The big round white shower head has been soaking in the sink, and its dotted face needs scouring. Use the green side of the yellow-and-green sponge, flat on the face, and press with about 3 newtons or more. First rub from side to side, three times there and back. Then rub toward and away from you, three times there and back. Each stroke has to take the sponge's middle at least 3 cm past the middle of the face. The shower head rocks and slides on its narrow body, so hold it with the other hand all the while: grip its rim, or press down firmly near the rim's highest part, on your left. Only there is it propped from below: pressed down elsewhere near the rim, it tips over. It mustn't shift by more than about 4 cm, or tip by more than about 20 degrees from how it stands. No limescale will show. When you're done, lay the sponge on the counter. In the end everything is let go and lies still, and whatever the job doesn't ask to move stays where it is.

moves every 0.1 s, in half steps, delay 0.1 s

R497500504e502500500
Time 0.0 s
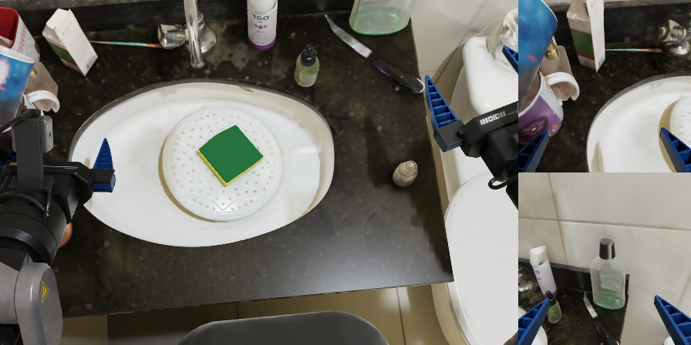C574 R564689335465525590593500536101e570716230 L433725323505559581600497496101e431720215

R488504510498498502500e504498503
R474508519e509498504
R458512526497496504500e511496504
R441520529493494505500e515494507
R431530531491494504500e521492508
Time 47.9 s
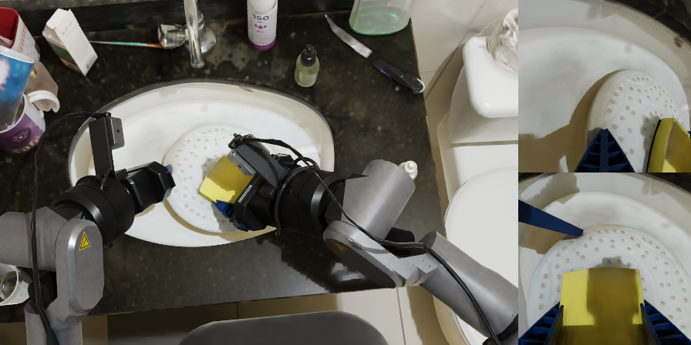C574 R488752314436570533556514581067e582706250 L465753321537574556586450509000e437720222

R512512502 L498522481492502500500
R512512502 L498522481492500500500
R512510502 L498522481491500502500
R512510502 L498522481491500502500
R512512502 L498522481491500502500
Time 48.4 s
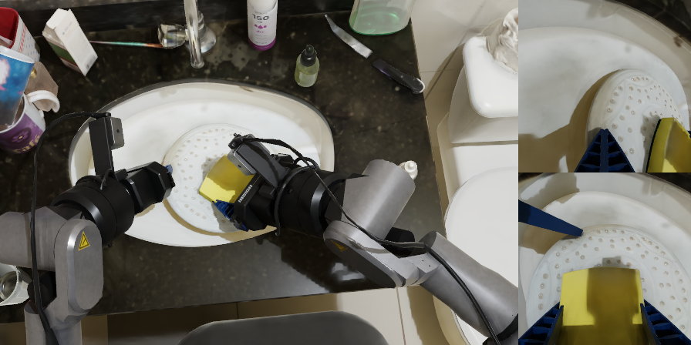C574 R488752314436570533556514581067e582706250 L465753321537574556586450509000e437720222

R512512502 L498522481492502500500
R512512502 L498522481492502500500
R512510502 L498522481492500500500
R512510502 L497522483491500502500
R512512502 L497522483491500502500
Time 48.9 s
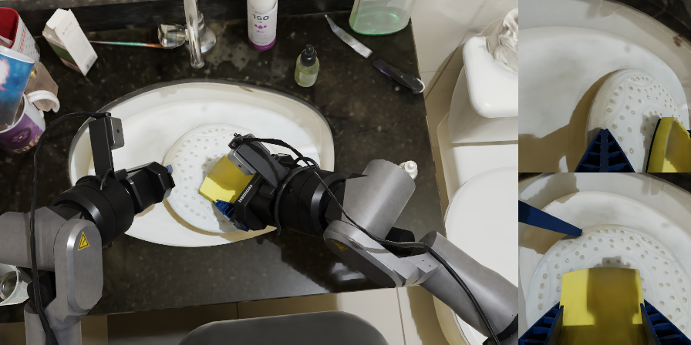C574 R488752314436570533557514581067e582706250 L465753321538574556586449509000e437720222

R506504501500500498490 L498522481491500502500
R500496500500500500490 L498522481492502500500
R499484494 L498522481492502500500
R498474487502502500490 L498522481491500502500
R497474483513514505490 L497522483491500502500
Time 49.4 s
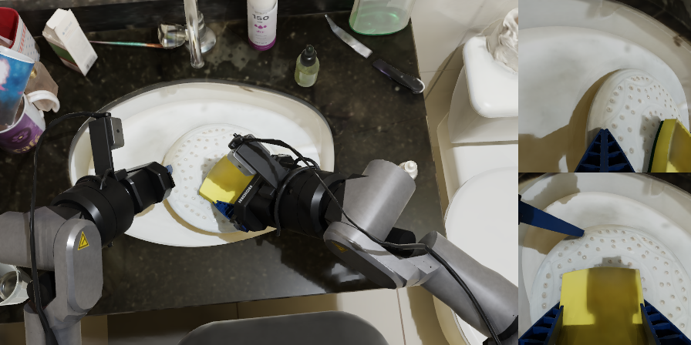C574 R488749313437570533557513581067e582707247 L465753321538574556586449509000e437720222

R498482477521524506490 L498522481491502502500
R496492471515518507490 L498522481492502500500
R495498474507510506490 L498522481492502500500
R498500489504506503490 L497522483492500500500
R497502493 L497522483491500502500
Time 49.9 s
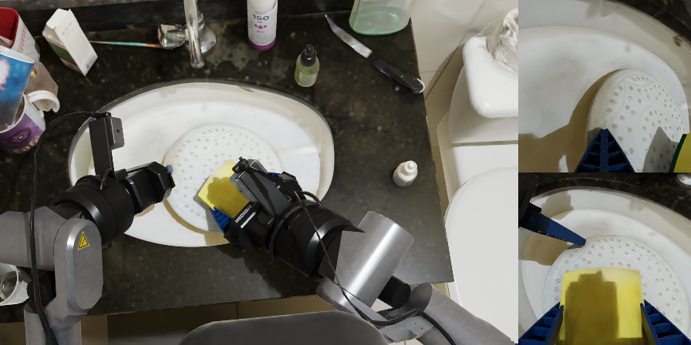C574 R488747310440562550567505574067e581711236 L465753321538574556586449509000e437720222

R498500500 L497522483491500502500
L498522481493500503500
L498522481492500500500
L498522481492502500500
L497522483492502500500
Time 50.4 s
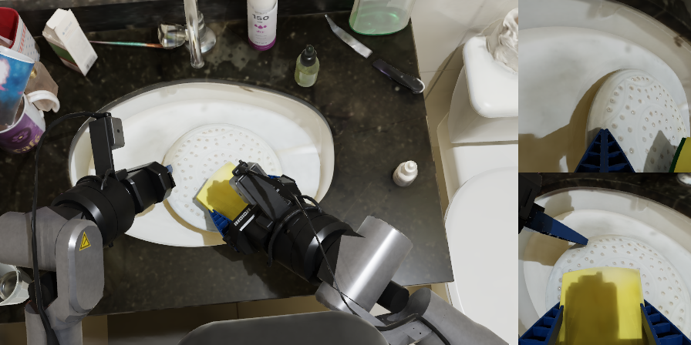C574 R488747309440562550568506574067e581712234 L465753321538574556586449509000e437720222

L497522483491500502500
L497522483491500502500
L498522481491502502500
L498522481492502500500
L498522481492502500500
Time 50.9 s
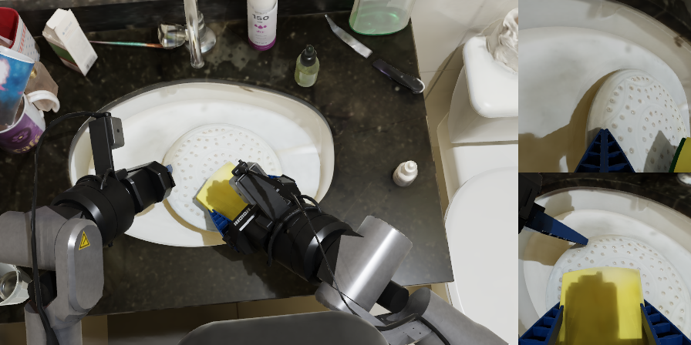C574 R488747309440562550568506574067e581712234 L465753321537574556586450509000e437720222

L498522481492500500500
L497522483491500502500
L503508476491500502500e499500494
L515478464493502503500e499500494
L518466463e499500494
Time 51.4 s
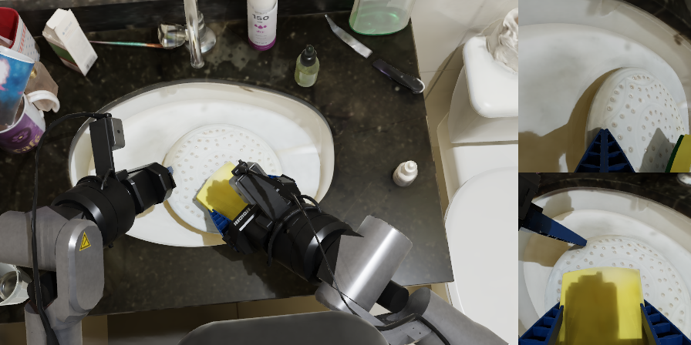C574 R488747309440562550568506574067e581712235 L466752317537577553586451511000e437720222

L511474486e498500498
L502488500
L500496502
L499494504
L499494504
L499494504
L499496504
L500496502
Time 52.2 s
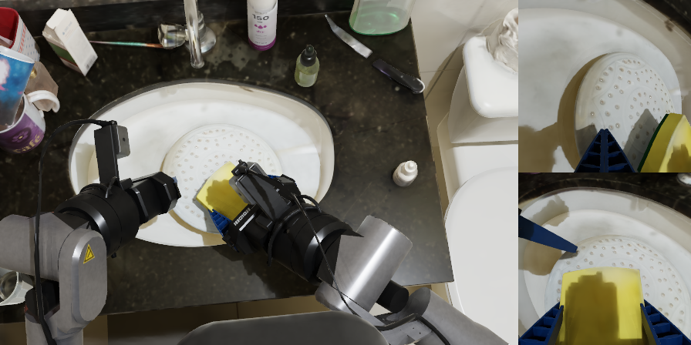C574 R488747309440562550568506574067e581712235 L467749315537577552587451511000e437720221

hold
hold
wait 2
L497514493e503502486
L490540478e508504463
L490550469e509504455
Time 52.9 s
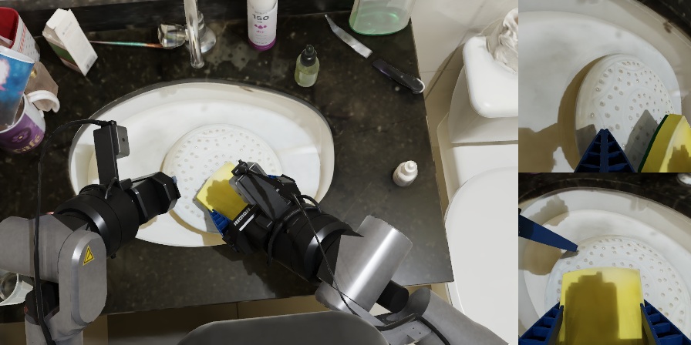C574 R488747309440562550568506574067e581712235 L467751314537576553587451509000e437720220

L494532478e506502473
L496526481492498500500
L496526479490500500500
L496526479492500500500
L496526481491500502500
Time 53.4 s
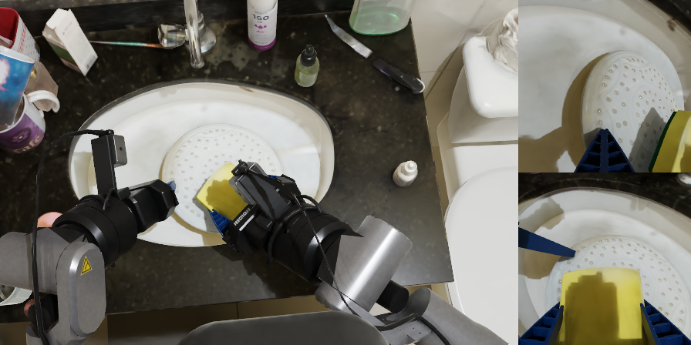C574 R488747309440562550568506574067e581712235 L467751314538574556586449509000e438721216

L496526481491500502500
L496526481491500502500
L496526481491500502500
L496526481491500502500
L496526481491500502500
L496526481491500502500
L496526481491500502500
L496526481491500502500
L496526481491500502500
R500504502492500498490 L496526481491500502500
R500510502486500497490 L496526481491500502500
R498514508474498497490 L496526481491500502500
R496522507462498494490 L496526481491500502500
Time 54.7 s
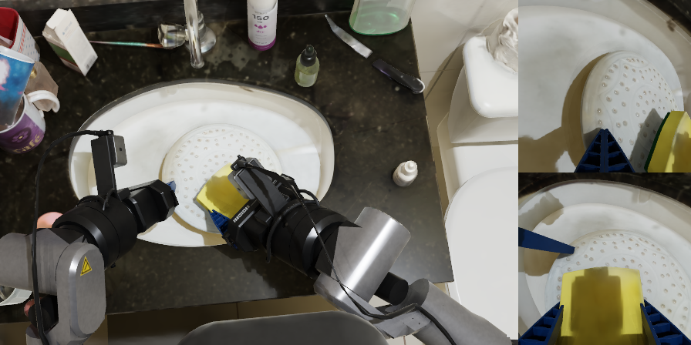C574 R487750308440569542567514573067e580711239 L467751314538574556586449509000e438721216

R504516513476500495490 L496526481491500502500
R507516507493500496490 L496526481491500502500
R507518497 L496526481491500502500
R509516496 L496526481491500502500
R509514496 L496526481491500502500
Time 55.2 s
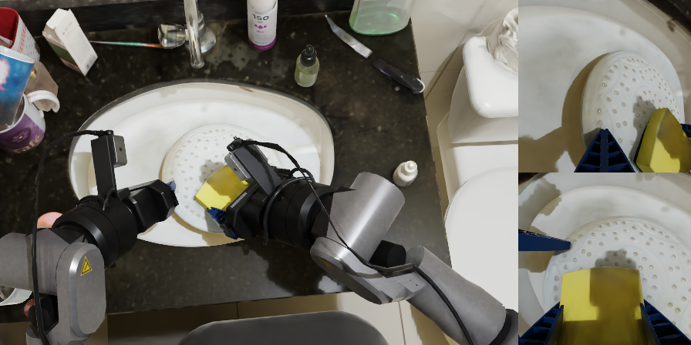C574 R487751310441573534567520572067e578709246 L467751314538574556586449509000e438721216

R509514496 L496526481491500502500
R509514496 L496526481491500502500
R509514496 L496526481491500502500
R509514496 L496526481491500502500
R509514496 L496526481491500502500
R509514496 L496526481491500502500
R509514496 L496526481491500502500
R509514496 L496526481491500502500
R509514496 L496526481491500502500
R509514496 L496526481491500502500
R509514496 L496526481491500502500
R509514496 L496526481491500502500
R510510500 L496526481491500502500
R511506504500502498490 L496526481491500502500
R507510516 L496526481491500502500
R505512527504502499490 L496526481491500502500
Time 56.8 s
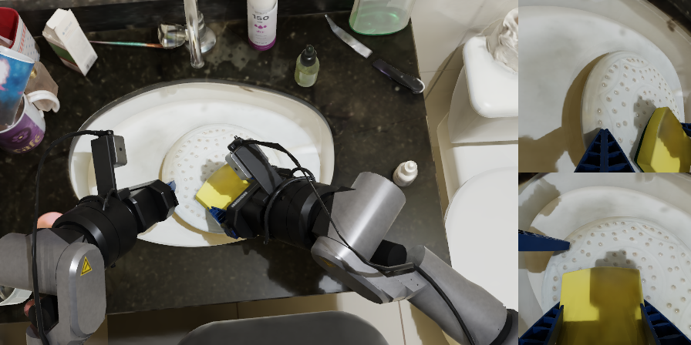C574 R487751311441573535567520572067e578709247 L467751314538574556586449509000e438721216

R499514545 L496526481491500502500
R497516556498502498490 L496526481491500502500
R497518565495502495490 L496526481491502502500
R497520565495500495490 L496526479491502502500
R498520563 L496526479491500502500
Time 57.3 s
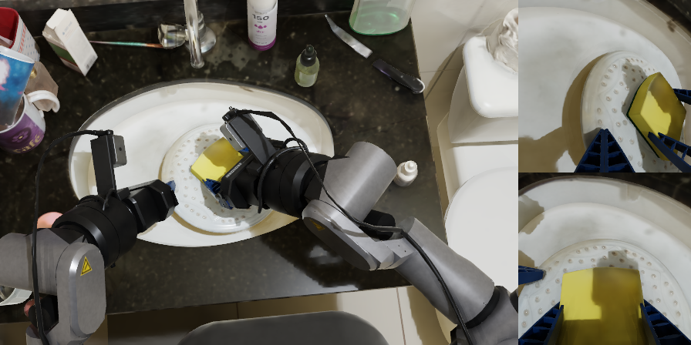C574 R485752323440572535567520572067e573708254 L466751315538574556586449509000e438721216

R498520561 L496526479489500502500
R501516537 L496526479489500502500
R504510513 L498526479491502502500
R504508499 L498526481491502502500
R504506499 L498526481491502502500
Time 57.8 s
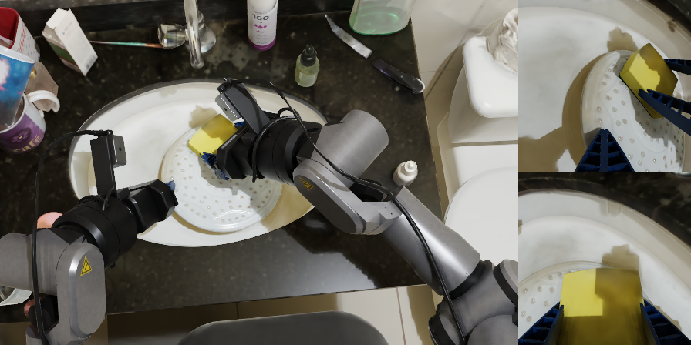C574 R484755333441573535567520571067e568705261 L466751314538574556586449509000e438721216

R504506499 L498526481491500502500
R505506497 L496526481491500502500
R502504498 L496526481489500502500
R502504498 L498526479489500502500
R502504498 L498526481491502502500
R502504498 L496526481491502502500
L496526481491502502500
